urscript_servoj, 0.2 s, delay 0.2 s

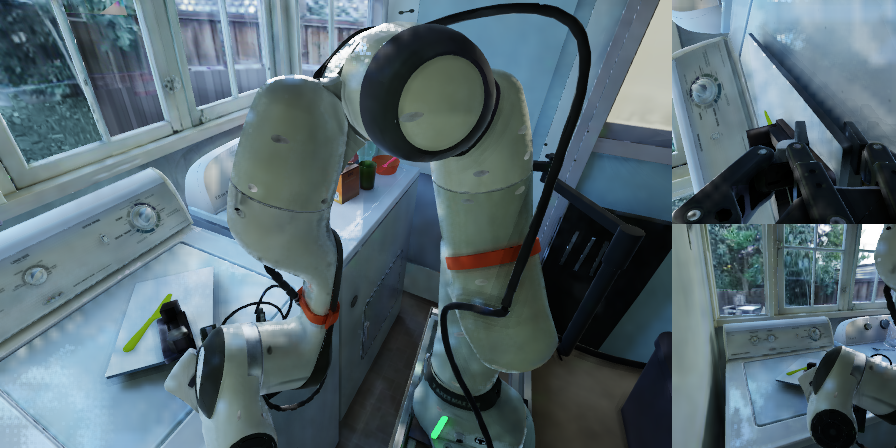R joints 23 16 15 -146 -101 114 76, 479 125 46, 76 -52 -39, -26 32 -91, 31. Camera 43 437 647, 35 -76 -55, -91 -42 0
servoj([0.4001, 0.2787, 0.2605, -2.5551, -1.7632, 1.9829, 1.3334])
rq_move(165)

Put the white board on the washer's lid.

servoj([0.3541, 0.1996, 0.2630, -2.6022, -1.7617, 2.1905, 1.3047])
rq_move(164)
